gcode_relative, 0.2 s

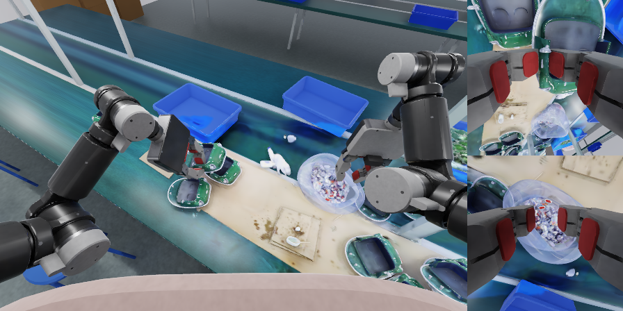R 457 -421 188, 2 0 -100, 17 99 0, 42. L 515 113 173, 24 -30 -92, 94 -17 30, 14. Base. Camera 77 1 808, 61 -2 -79, -1 -100 1

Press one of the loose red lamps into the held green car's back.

T1 G91 G1 X18.0 Y-8.7 Z-41.2 A-0.6 B-1.7 C2.3 S42.1
T2 G91 G1 X0.0 Y0.0 Z0.0 A0.0 B0.0 C0.0 S12.9
